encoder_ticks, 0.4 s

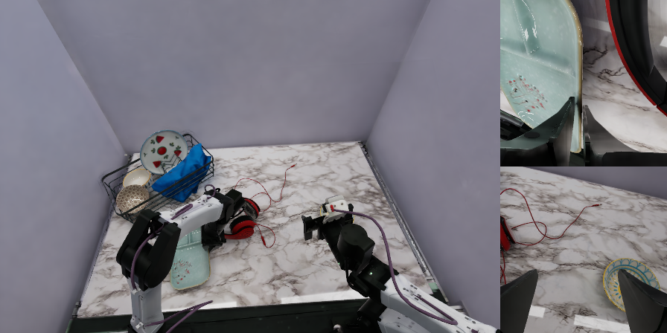R joints 34 43 19 18 23 -5, 284 -195 193, 98 18 -11, 19 -97 13, 89. L joints -36 111 77 -63 -21 -43, 263 164 43, 11 37 -92, 12 -93 -35, 8. Camera -119 30 881, 66 -3 -75, -6 -100 -2
2434,2537,2262,2248,2314,1997,89,1637,3316,2920,1331,1811,1554,8

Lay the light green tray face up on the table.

2434,2537,2262,2248,2314,1997,89,1656,3264,3074,1107,1867,1386,0
